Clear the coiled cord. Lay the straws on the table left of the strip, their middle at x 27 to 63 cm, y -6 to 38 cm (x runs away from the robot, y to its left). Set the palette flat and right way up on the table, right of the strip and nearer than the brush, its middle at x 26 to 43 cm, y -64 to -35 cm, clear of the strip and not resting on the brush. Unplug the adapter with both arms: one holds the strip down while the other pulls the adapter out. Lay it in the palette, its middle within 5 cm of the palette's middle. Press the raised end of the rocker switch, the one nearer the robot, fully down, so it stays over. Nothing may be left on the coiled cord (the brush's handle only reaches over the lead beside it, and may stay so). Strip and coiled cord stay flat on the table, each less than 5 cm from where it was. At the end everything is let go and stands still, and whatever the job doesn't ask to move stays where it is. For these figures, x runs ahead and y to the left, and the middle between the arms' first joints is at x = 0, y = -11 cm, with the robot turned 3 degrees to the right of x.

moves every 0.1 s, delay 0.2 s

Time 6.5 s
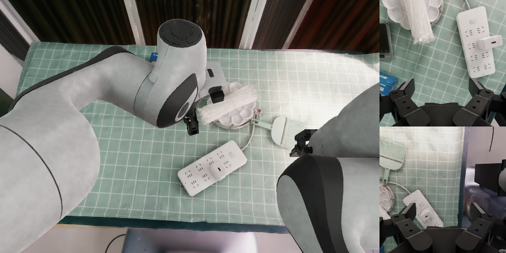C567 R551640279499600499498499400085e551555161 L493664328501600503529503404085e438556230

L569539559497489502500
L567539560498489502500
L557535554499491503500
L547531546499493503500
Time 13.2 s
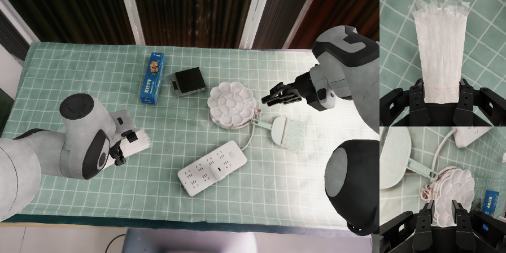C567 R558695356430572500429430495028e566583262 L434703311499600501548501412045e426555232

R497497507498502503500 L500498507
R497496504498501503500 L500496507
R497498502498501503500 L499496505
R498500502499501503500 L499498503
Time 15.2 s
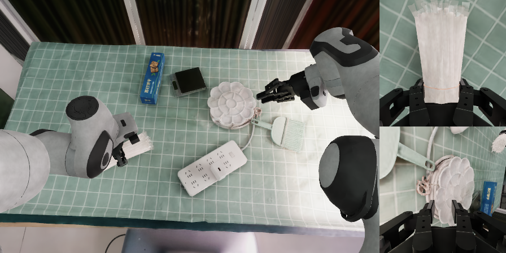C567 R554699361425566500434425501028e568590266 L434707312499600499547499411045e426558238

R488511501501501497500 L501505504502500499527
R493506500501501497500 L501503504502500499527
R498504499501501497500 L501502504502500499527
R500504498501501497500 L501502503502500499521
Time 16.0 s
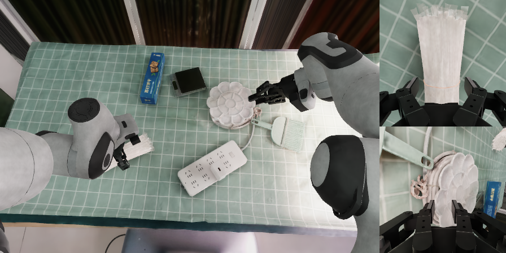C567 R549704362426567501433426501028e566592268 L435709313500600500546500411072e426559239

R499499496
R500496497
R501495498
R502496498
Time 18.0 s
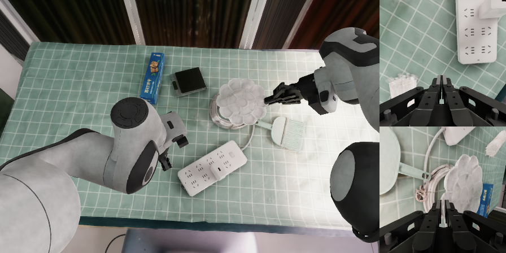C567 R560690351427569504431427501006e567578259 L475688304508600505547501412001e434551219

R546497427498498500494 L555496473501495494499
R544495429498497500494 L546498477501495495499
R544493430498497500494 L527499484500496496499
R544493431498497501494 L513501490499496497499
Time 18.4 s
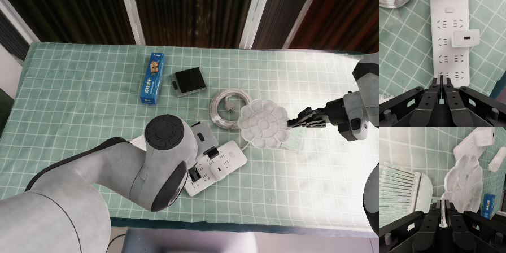C567 R576691331427568504432427502006e572572251 L494686297512599509549502413001e438551218

R545493432498497501494 L504502494499497498499
R546494432498498501494 L501502495499497498499
R546496432 L501502495499497499499
R546497433 L501502494498497499499
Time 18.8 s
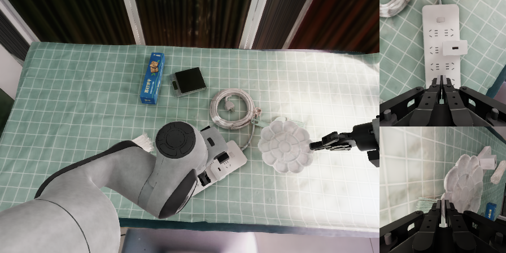C567 R591691312427569503431427502006e576567244 L499685295514599510549502413001e439551217

R540513441499497501494 L501502494498497499499
R534529450499497501494 L501502495
R520539467498497501494 L501501496
R510547482497496501494 L501500497
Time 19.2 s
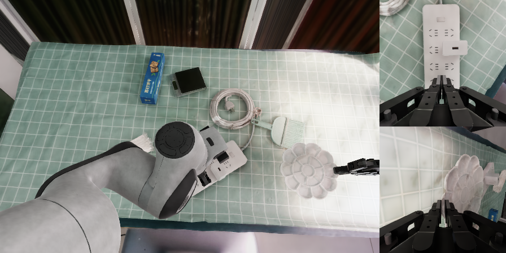C567 R605693293427569505431427502006e581566240 L499686295514599509551501414001e439551217

R505539493496496500494
R502527500497496500494
R504514505498497500494
R506506507
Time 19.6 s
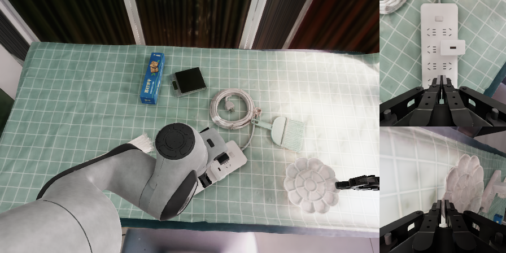C567 R607703285427568504432427502006e585570242 L499686294515599509552500414001e439551217

R508503507
R507503506
R505504504
R503505501
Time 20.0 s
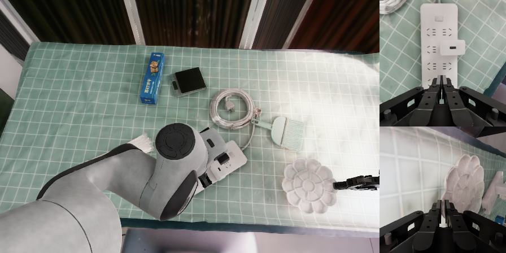C567 R608704286427568503432427501006e585571243 L499686294515599508552500414001e439551217

R502505498
R502503496
R501500497
R500497498
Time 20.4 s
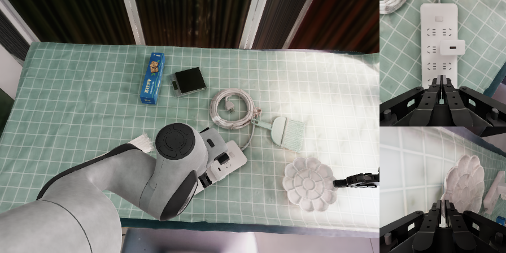C567 R609706287427569502431427500006e586573244 L499686294515599508552500414001e439551217

R499495500
R498495500
R498496500
R498497500
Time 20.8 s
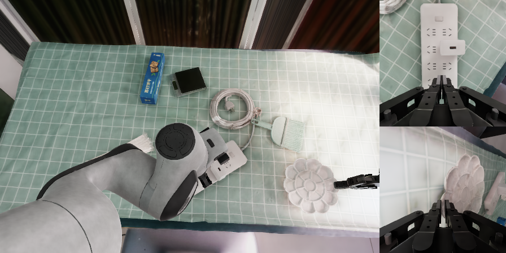C567 R609706287427568501432427501006e587573244 L499686294515599508552500414001e439551217

R498497500
R499497500
R499497499
R499497499
R499502499
R499506499
R499511499
R499515499
R499515499
R499515499
R500514499500501500514
R501512499501501499514
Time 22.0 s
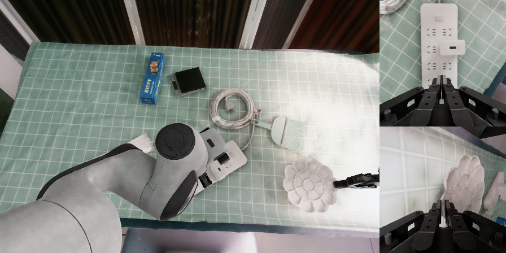C567 R609706287426568500432426501006e587574244 L499686294515599508552500414001e439551217

R502511500501501499514
R501507501
R506503502
R511499502
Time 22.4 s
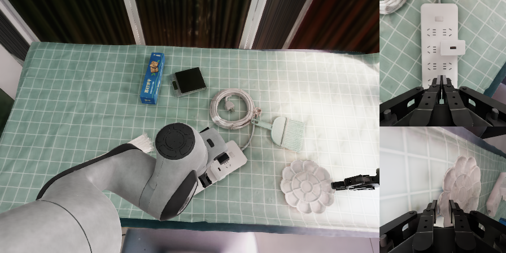C567 R609709286427568500432427502020e588575245 L499686294515599509552500415001e439551217

R518489502
R524479502
R518456503506493502500
R508435501509487503500
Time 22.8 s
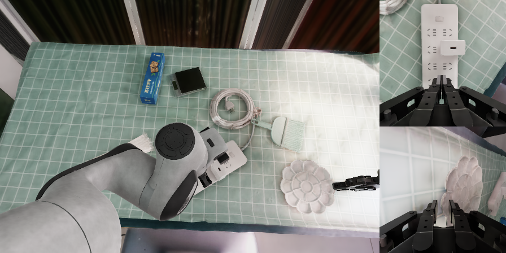C567 R611709286427569501431427502020e588574245 L499686294515599509552500415001e439551217

R480435503516476504540
R455441506522469505540
R432460507525463505540 L502510502
R417477505526461505538 L505519504
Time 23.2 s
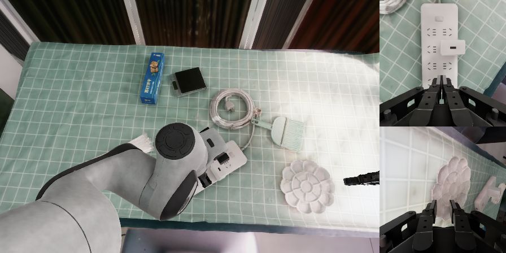C567 R612696289425566500435426485028e587571242 L499686294515599509552500414001e439551217

R411489502526459505526 L508530507
R412495501527460505513 L511540510
R417496501527460504500 L513543511
R420495501528461504500 L514543512
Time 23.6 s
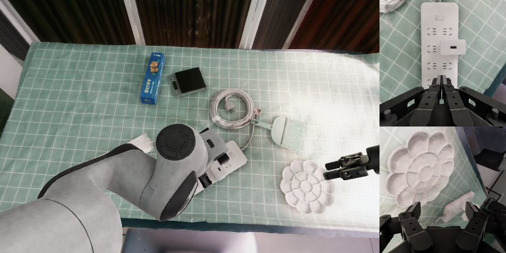C567 R589690294422562489454432443072e580566239 L499688294514599509553500415001e439551219

R422494502529461504500 L514536512
R423493503529461504500 L514530512
R423493504529462504500 L513525511
R423493505529462504500 L512523511
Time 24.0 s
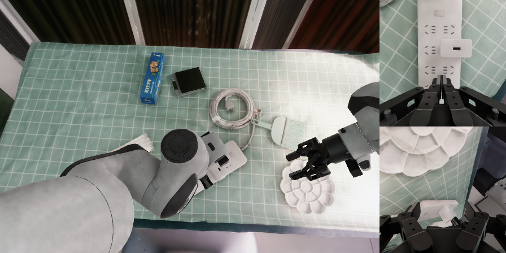C567 R563691297425561476488451414072e573564241 L500696295514599508553499415001e441554227

R424493505529462504500 L510519509
R425493505529463505500 L509517508
R438494504525468504500 L508515508
R450494502521474504500 L508513507
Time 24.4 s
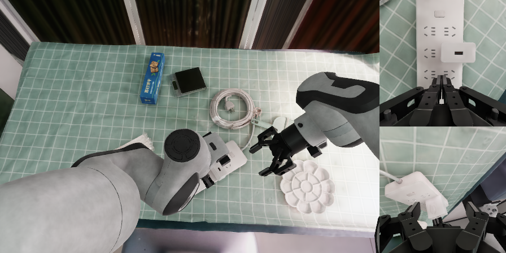C567 R539691301432565466526478406072e565562242 L502699296514599508553499415001e443556230

R473494499514484502500 L508513507
R490494497508492501500 L508513507
R502494496504497500500 L507513506
R505494496503499499500 L505511504
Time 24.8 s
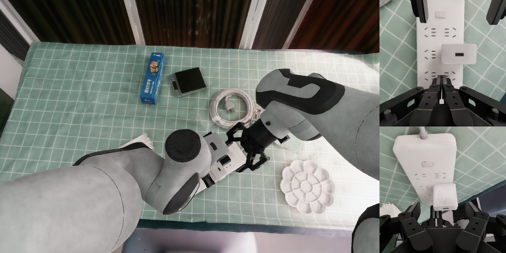C567 R522691303439569462550497414072e559562243 L502699296514599508553500415001e443557231

R505494496 L503507502
R504493495 L500502501
R504494495 L499498500
R502495495 L498496500
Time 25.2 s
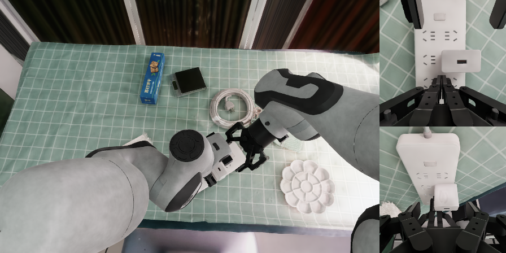C567 R522691303439570463551499414072e559561242 L504703298515599508552500414001e445559234

R500497497 L498496499
R499499498 L498496499
R498501500 L498496498
R498503501 L498496498
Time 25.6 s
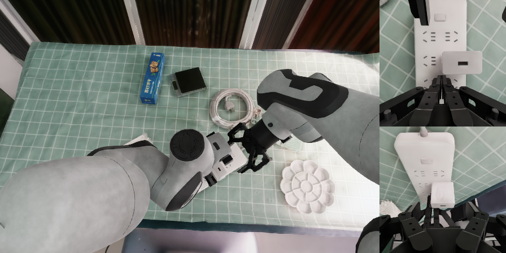C567 R524689302439571464551500414072e558560240 L504703298515599508552499414001e445559235

R499503502 L498496498
R499502502 L498496498
R500502502 L498496498
R500502502 L498497498
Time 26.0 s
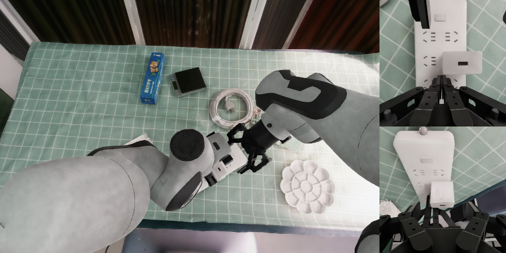C567 R523689302440571464552500415072e557559239 L504703298515599508552500414001e445559235

R499502502 L498498497
R499502502 L497499497
R499502502 L498500497
R499502502 L499500498
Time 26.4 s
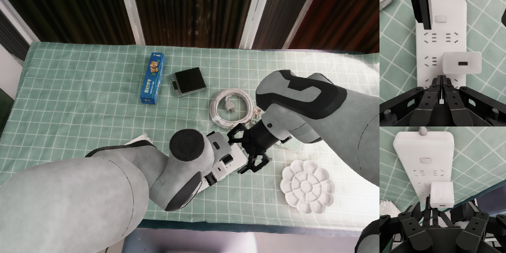C567 R523689302440571464552500414072e557559239 L504702298515598509552500414001e445559234

R499502502
R499501502
R499501502
R499500503
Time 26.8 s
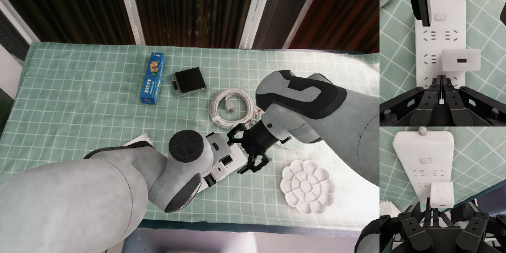C567 R523689302440571463552500414072e558560240 L503702297514599509552500414001e445558234

R500500503
R500499503
hold
hold
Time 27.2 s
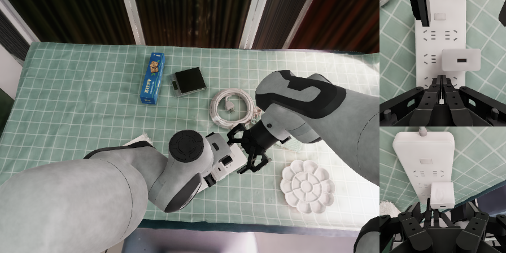C567 R523690302440571464551500414072e558560240 L503702297514599509552500414001e445558234

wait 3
R493509495
R487518491
R481526487
R479531484
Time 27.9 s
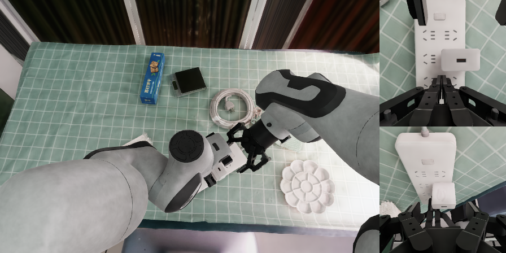C567 R523690302439571464551500414072e558560241 L504702297514599509552500414001e445558234

R482528484
R487522486
R494513490 L500502501
R498505494 L500504501
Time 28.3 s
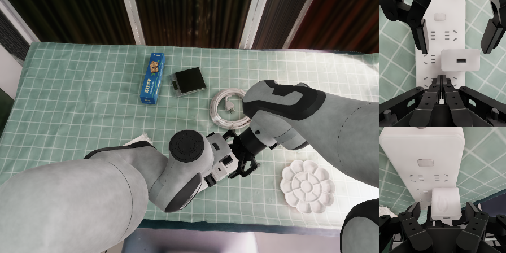C567 R517698299439570463552499414072e557563244 L504702297514599509552500414001e445558234

R501501496502500500460 L500506500
R501499496502500500460 L500507501
R501499496502500500460 L500508501
R501499496502500500460 L500510501
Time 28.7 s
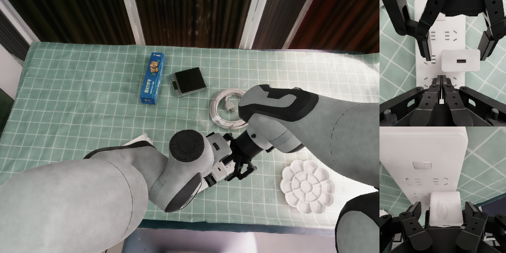C567 R515700298439570462552499414062e556564246 L504702297514599509552500415001e445558234

R501499496501500500460 L500511501
R501499496501500500460 L500513501
R501499496501500499460 L498521496499500500499
R501499496 L495529492497500501499
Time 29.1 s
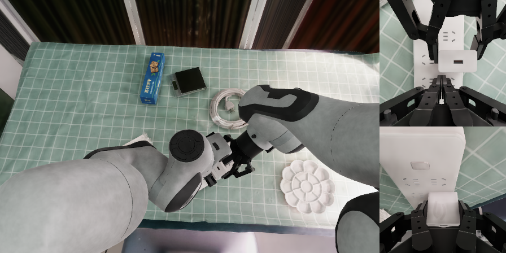C567 R515701298439570463552500415046e556564246 L504702297514599509552500415001e445558234

R501499496 L493537487495500502499
R501499497 L491542485494501502499
R500500500 L500500500500500500499
L500500500
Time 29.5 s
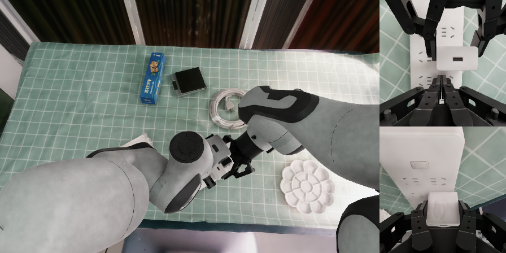C567 R515700298439571464552500414046e556563245 L503704296514599507552499415001e445559235

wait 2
R501497498503500502490 L493528489495500502499
R501493497505499504490 L487556478491501503499
R501490496508500506490 L487556478491501503499
R501487496510500507490 L487555478491501503499
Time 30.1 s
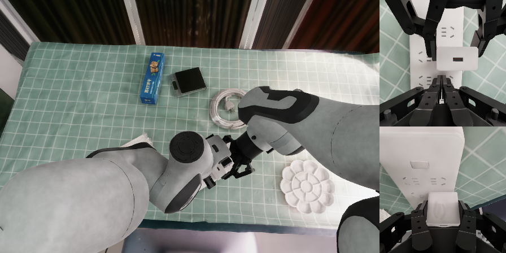C567 R515700298439571464552501414046e556563245 L503704296514599507552499415001e445559235

R500485497511499508490 L487555478491501503499
R500482497512499509490 L487555478491501503499
R499480498512499509490 L487555478491501503499
R499480499511500508490 L487555478491501503499
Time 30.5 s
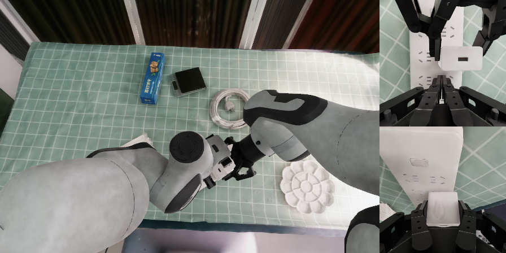C567 R516700297435570470551511415046e557561242 L503704296514599507552499415001e445559235

R498484500508500505490 L487555478491501503499
R498488502505501503490 L487555478491501503499
R499480506496501497490 L487555478491501503499
R501471509489501493490 L487555478491501503499
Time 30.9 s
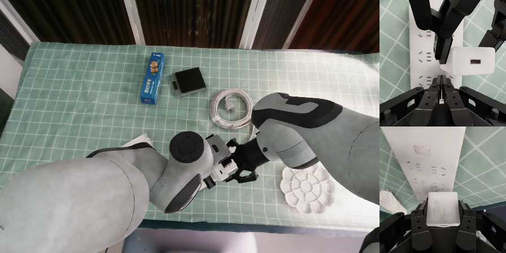C567 R516696296430568476551523417046e557559238 L503704296514599507552499415001e445559235

R510469515483500489490 L487555478491501503499
R518468521480499487490 L487555478491501503499
R527475528485500490490 L487555478491501503499
R534483531490500494490 L487555478491501503499
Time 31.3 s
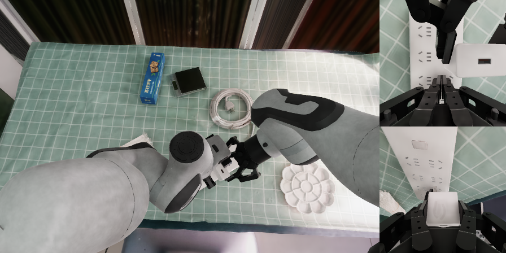C567 R517692296435570470552512415046e557557236 L503704296514599507552499415001e445559235

R527492524494500497490 L489548482493501503499
R518499516495500499490 L491540486494501502499
R508503510495500499490 L495528492497500501499
R504503507495499499490 L498515499499500500499
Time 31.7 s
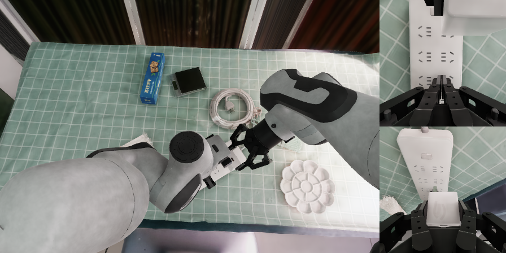C567 R525686302439572467552504415046e558558236 L503704296514599507552499415001e445559235

R503502507495499499490 L500508502501500499499
R503501508495499499490 L502500506502500499499
R503500509496500500490 L502495506
R502500509 L502490506
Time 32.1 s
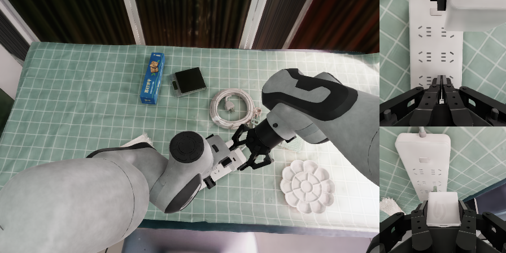C567 R526686302439571465552502415046e558558237 L503704296514599507552499415001e445559235

R502500506 L502485505
R501499503 L500482502
L500486500
R499498498 L500491499
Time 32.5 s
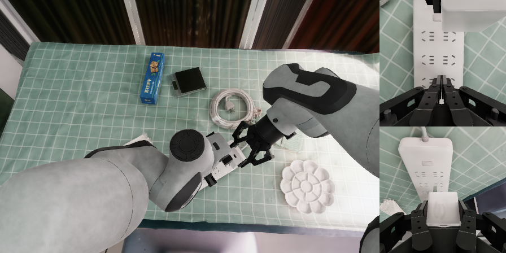C567 R526687304439570463552500414046e559560240 L504702298514599509552500415001e445558234

R499498498 L500496498
R499498498 L499500497
R500498498 L499502497
R500498498 L499502497
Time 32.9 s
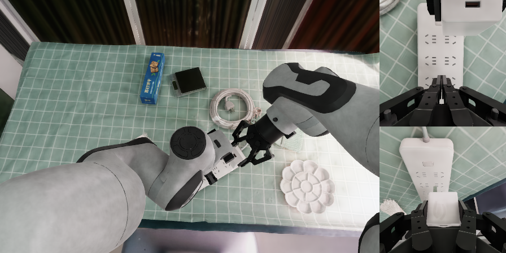C567 R526687304439570463552500415046e559560241 L504699298514599509552501415001e444557231

R501498498 L499501497
R501498498 L499501498
R500498498
R500498498
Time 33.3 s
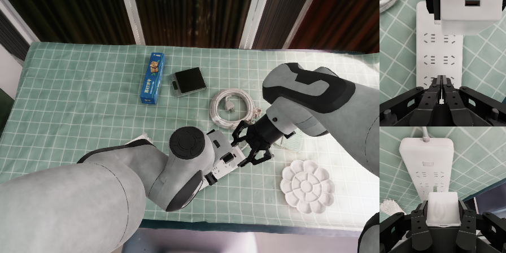C567 R526687304439570462552499415046e559560241 L504699297514599508553500415001e444557231

R500498498
R500498498
R500499497
R500500497
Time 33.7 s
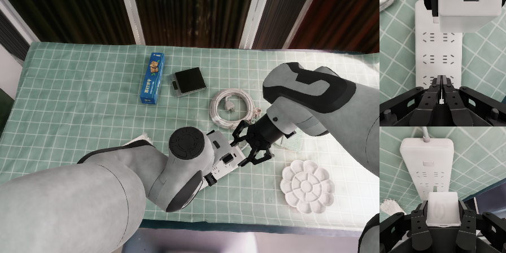C567 R526687305439570463552500415046e559560240 L504699297514599508552500415001e444557231

R500501498
hold
hold
hold
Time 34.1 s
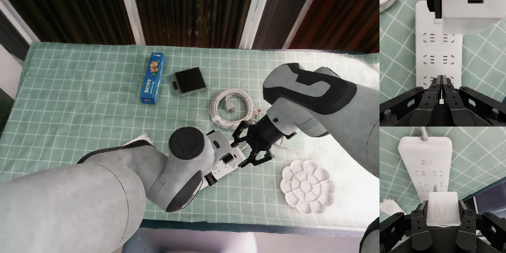C567 R526686304439570463552499415046e559560240 L504699297514599508552500415001e444557231

hold
R512501499491511493490
R523502496482523486490
R537503493472535478490
R546503490466542474490
R550502488463546471490
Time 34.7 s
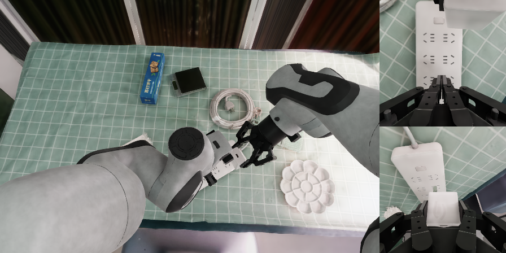C567 R530687303440571463539486409046e559560239 L504699297515599509552500415001e444557231

R549501486461548471490
R548501486460548471490
R547501486460549471490
R547502487459549471490
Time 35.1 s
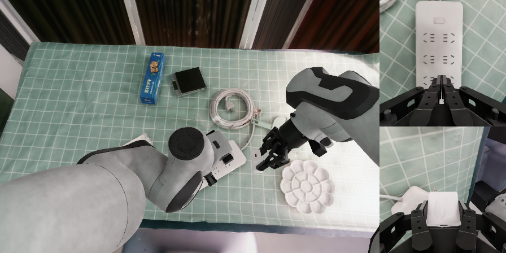C567 R546688301444575464484447417046e561559238 L504699297515599509552500415001e444557231

R548502489459548471490
R548502491459548471490 L509500505499500502499
R549504494459548471490 L519500510497501503499
R550507495459548471490 L529500515496501505499
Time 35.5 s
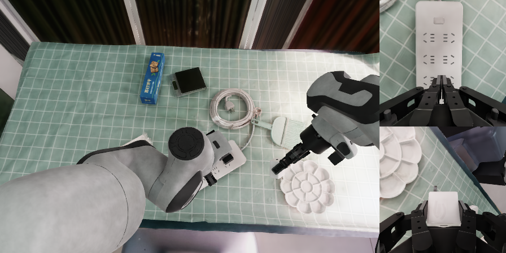C567 R560688295447576461432435466046e562559237 L504699297515599509552500415001e444557231

R551510496458548471490 L538501520495501507499
R551518496457548471490 L543505524494500508499
R551524497457548472490 L544511527494500509499
R543539499465536478490 L543516530494500510499
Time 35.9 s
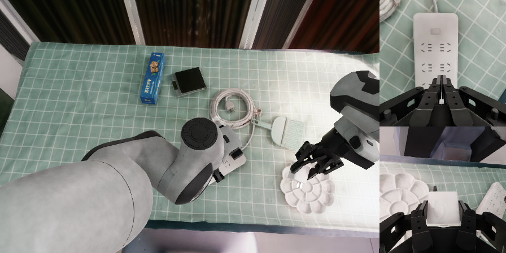C567 R575687291449575458415459532046e565560239 L510695299512599505551498414001e446558231

R536551500474525485490 L542519532494500510499
R522553502484512492490 L534522529496500508499
R512550505490505496490 L528523527499499507499
R506542508495502498490 L518524522500499506499
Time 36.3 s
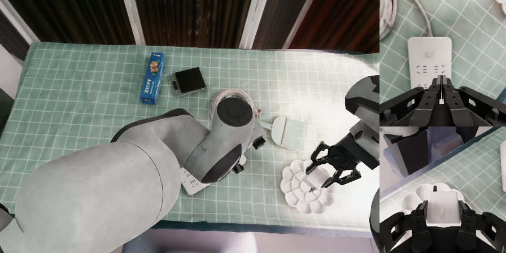C567 R587694289448572455430494571046e568566246 L522694303506600498550495414001e451562237

R503535510 L510524518501499505499
R501524511 L505523514501499505499
R500517512 L502523512502499505499
R499512512500502501522 L501519511502499505499
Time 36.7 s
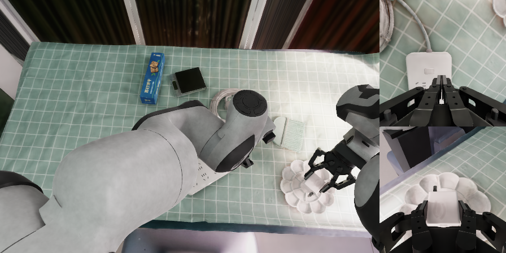C567 R589704287449571451431501573046e569573253 L528697307506600496550494414001e455567242

R499511511500502501522 L502516511502499505499
R499511510500501501522 L502514511503499504499
R499511509500501501515 L502513511503499504499
R501500509 L501513511503499504499
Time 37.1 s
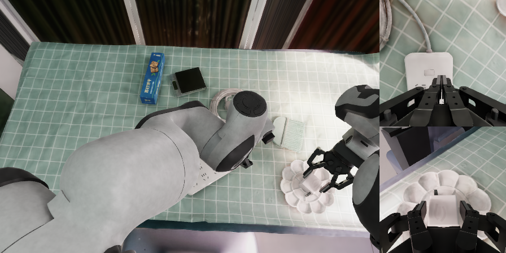C567 R589705288449571452432501573059e569574254 L528699307505600495550493414001e456569243

R503488508 L501513511503499504499
R507475506500506501500 L502512510502500504499
R509464503500512501500 L503510507
R514459498500521501500 L502506504
